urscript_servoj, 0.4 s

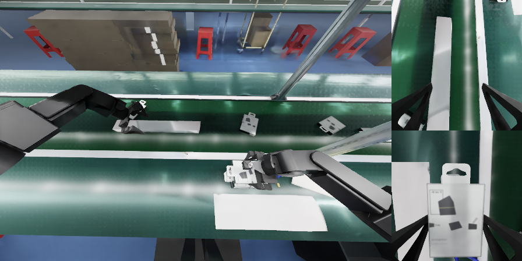R joints 3 51 28 -116 -35 51 62, 307 -208 93, 1 34 -94, 100 -2 0, 94. L joints 47 -52 -59 72 32 -71 -17, 522 277 138, 0 -58 -82, -100 -1 0, 98. Torso joints 39. Base. Camera 219 23 590, 51 0 -86, 0 -100 0
servoj([0.0585, 0.8844, 0.4845, -2.0266, -0.6074, 0.8895, 1.0757]) # right
rq_move(15) # right
servoj([0.8264, -0.9145, -1.0267, 1.2594, 0.5569, -1.2364, -0.3005]) # left
rq_move(4) # left
set_torso([0.039])
set_base([0.000, 0.000, 0.0000])

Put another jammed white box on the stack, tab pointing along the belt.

servoj([0.1016, 0.8850, 0.4757, -2.0309, -0.5164, 0.9019, 1.0115]) # right
rq_move(21) # right
rq_move(0) # left
set_base([0.000, 0.000, 0.0005])
